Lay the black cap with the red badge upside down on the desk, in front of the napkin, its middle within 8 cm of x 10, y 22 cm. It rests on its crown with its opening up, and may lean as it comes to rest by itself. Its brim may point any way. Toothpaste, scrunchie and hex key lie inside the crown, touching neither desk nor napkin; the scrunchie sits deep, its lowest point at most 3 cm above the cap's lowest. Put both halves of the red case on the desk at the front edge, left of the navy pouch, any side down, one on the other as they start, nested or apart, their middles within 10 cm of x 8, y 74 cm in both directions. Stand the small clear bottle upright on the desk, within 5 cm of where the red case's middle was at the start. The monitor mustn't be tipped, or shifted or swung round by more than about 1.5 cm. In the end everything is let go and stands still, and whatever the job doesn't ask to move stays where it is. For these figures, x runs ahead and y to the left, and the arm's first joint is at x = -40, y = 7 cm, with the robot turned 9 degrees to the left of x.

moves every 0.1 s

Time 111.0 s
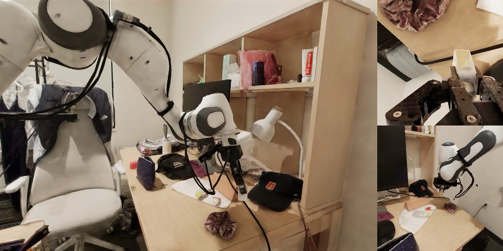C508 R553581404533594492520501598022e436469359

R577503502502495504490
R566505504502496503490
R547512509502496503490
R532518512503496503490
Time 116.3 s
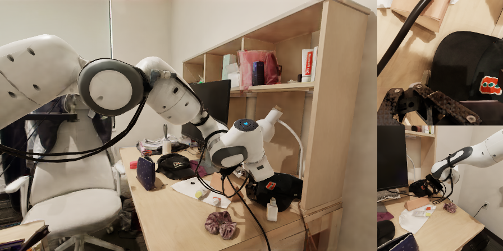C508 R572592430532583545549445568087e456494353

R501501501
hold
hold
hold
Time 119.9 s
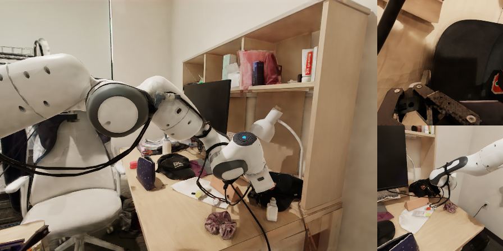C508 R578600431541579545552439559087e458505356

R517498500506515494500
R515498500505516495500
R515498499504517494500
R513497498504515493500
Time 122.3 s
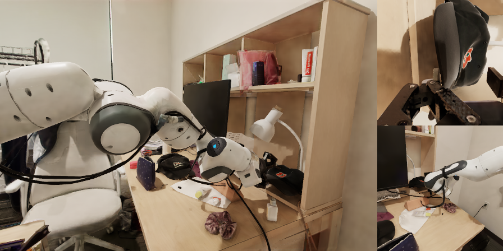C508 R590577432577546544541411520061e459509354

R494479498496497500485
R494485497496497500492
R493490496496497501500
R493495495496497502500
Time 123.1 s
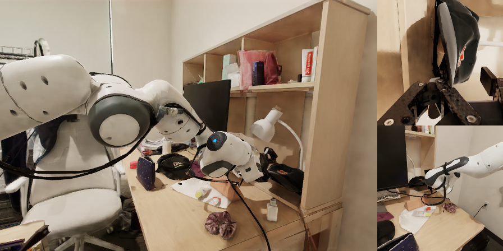C508 R590572432577545545539411522049e459505353

R494501498497498502500
R495503500
R496504500
R498504501
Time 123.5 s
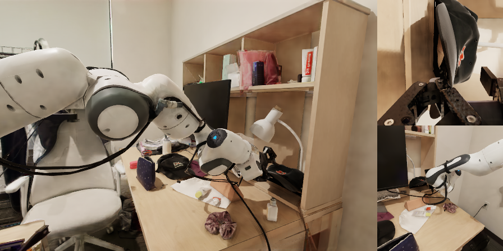C508 R588572431576548545541412525049e459502352

R500502501
R502501501
R502499501
R502499502
R502499502
R502499502
R502499502
R502499502
R503499501
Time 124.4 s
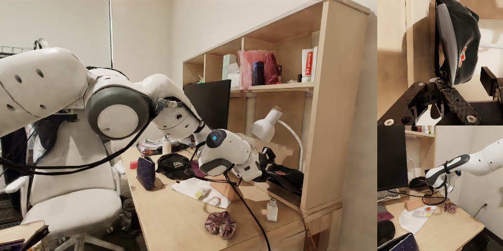C508 R588572431576548545541412525049e459502352

R503499501
R502500500
R502501500
R501502500
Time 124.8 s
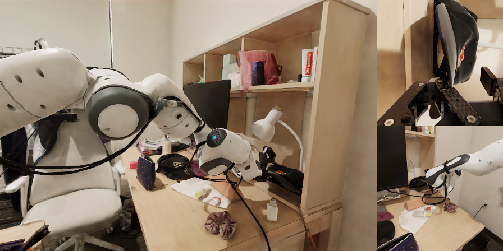C508 R588572431576547545540412525049e458502353

R501502500
R500501499501500500485
R498499499501500500485
R498498498501500500460
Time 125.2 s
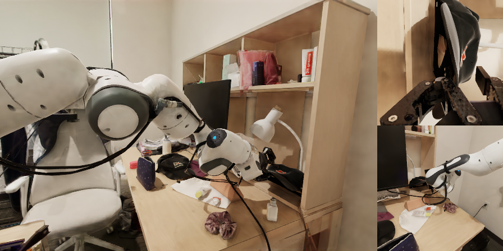C508 R588572431576548545540412525035e459502352

R497496497501500500463
R497495497501500500466
R496494497501500500474
R495489499501500500484
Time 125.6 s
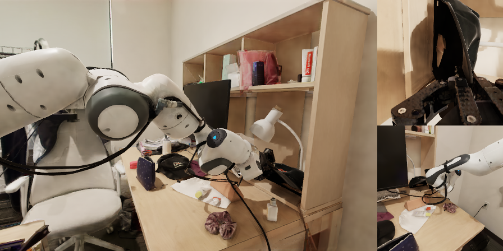C508 R588571431576547544540412524008e459502352

R492486500500500500491
R485485497500499501493
R479479495500499501493
R467473490499499501493
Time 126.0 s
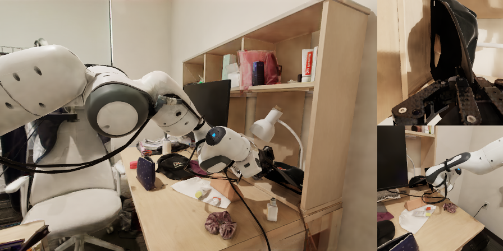C508 R587568432577546545540411523007e458499351

R457470485
R451471482
R448473480
R454479482
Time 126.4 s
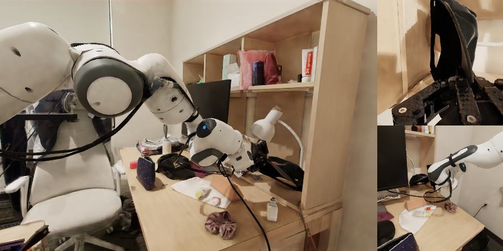C508 R579561429577546545540411523007e457489347

R461483485
R470488489
R477490492
R482492494
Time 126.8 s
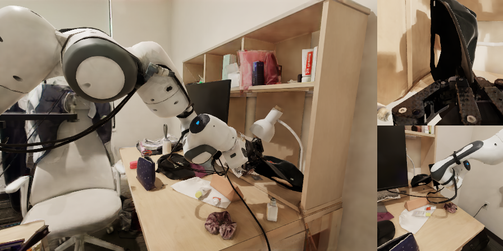C508 R574560426576548544540412525007e455483344

R485492496
R487491496
R488490497
R489492498
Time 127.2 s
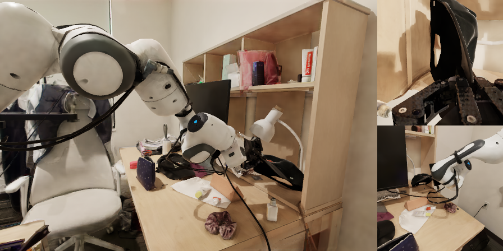C508 R573558425576547544540412524007e454481343

R490497499
R492501500
R495504501
R499504501
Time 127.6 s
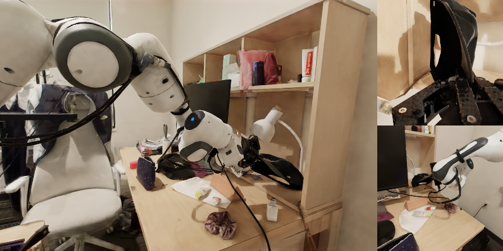C508 R570557425576548545541412525007e453479342

R501503501
R503501501
R504500501
R503500501
R503500501
R503500501
R503500501
R503500501
R503500501
R503500501
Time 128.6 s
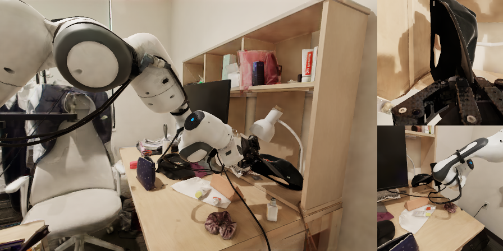C508 R570557425576548545540412525007e453479342

R503501501
R502502501
R501502501
R501502501
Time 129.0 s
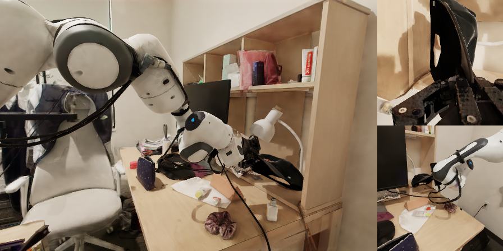C508 R571557425576547545541412525007e454479342

hold
hold
hold
hold
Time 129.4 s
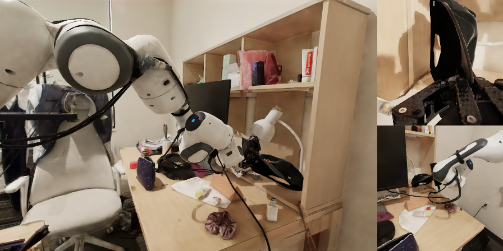C508 R571558425576547545540412524007e454480342

hold
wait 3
R495494497499498501493
R491488495498496502493
R478471487495491505493
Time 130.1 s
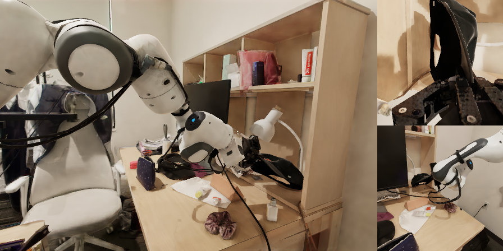C508 R571556425576547546540412525007e453478340

R464456479492485509493
R446442469487482515493
R430436459483481519493
R415442449476487526493
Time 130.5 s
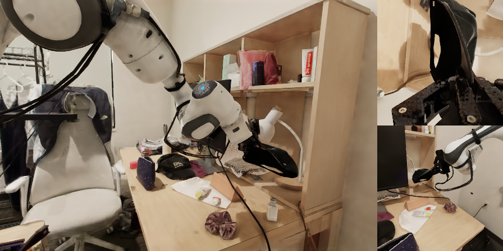C508 R564540421561559553544419539007e442463332

R403452444471493532493
R409467443475510532493
R429477452483517524493
R438485453488529522493
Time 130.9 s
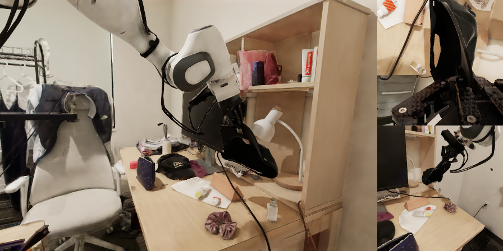C508 R546528410544581538561442554007e419446332

R447497455491538522493
R460503463493533517493
R461500463494539517493
R457501461495544520493
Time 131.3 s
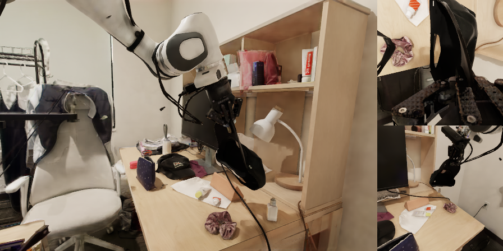C508 R534527399536592515588461528007e410442332

R453501458495550524493
R451502458500550530493
R450504460505548534493
R450511466511547538493
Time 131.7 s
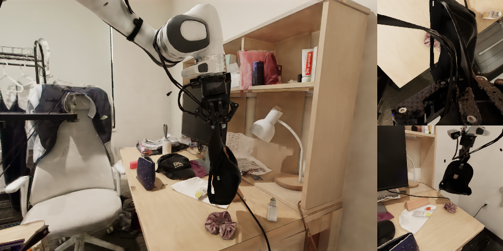C508 R522528386512599501597488481007e408441331

R450517473514546540493
R453525487522544539493
R457531498528542537493
R460538509533541534493
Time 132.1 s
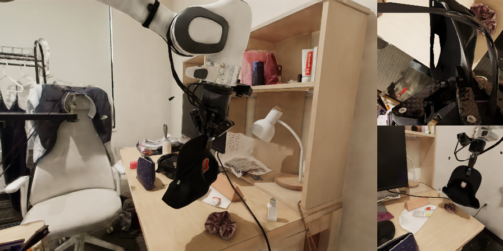C508 R510535379480595523576530443007e412442328

R459542514536541533493
R457551519538538530493
R457558522539536527493
R459567523539531520493
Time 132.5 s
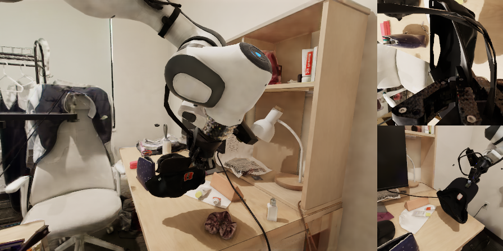C508 R501548383470574560540567438007e416443325

R462572522538527515493
R468566519533522510493
R475557516529519507493
R485541512521514504493
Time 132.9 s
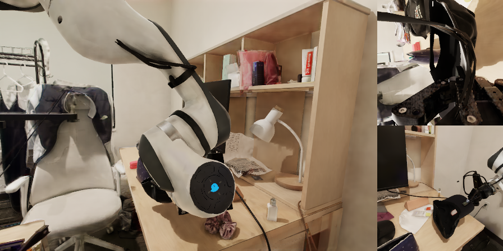C508 R490571388478545586515589457006e427449323

R492527510516510502493
R496516508511506500493
R499510508508504499493
R501506507507503498493
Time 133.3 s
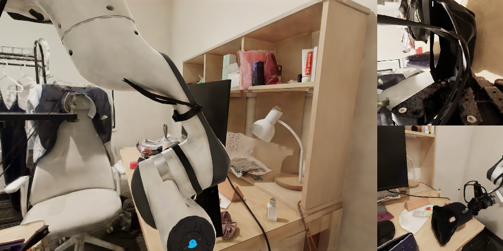C508 R487582389483537591509593464006e436455322

R503505507506503498493
R503505506505502498540
R503505505504502498540
R502507504504502498540
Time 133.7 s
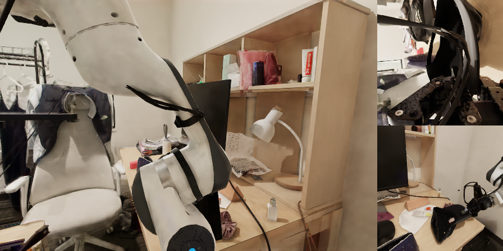C508 R487584389483536592509593465022e438457322

R503508503504502498540
R504508502503502498540
R505509500503503498540
R505510497503503498540
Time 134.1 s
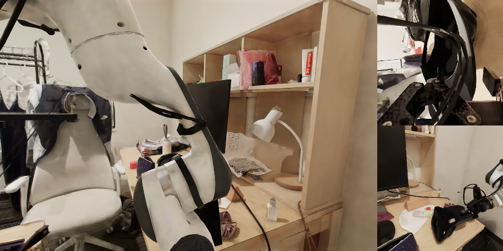C508 R487587389482535592509594466059e441459322

R505510494503503498532
R506508490503503498523
R506506487503502498513
R506502484503502498500
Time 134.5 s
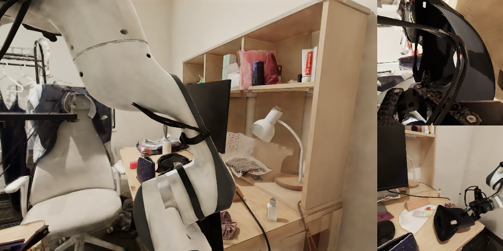C508 R489591385484536592508593465087e443461320

R505499481503501498500
R503495482504500498500
R502492484504499498500
R500491490505499499500
